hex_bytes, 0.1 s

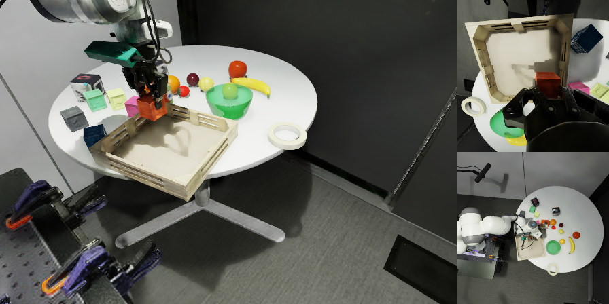R -218 365 633, 1 100 -3, -86 2 50, 48. Camera 483, -1 65 76, 100 1 0

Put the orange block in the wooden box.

7F978B86C8077FA7FDE6D
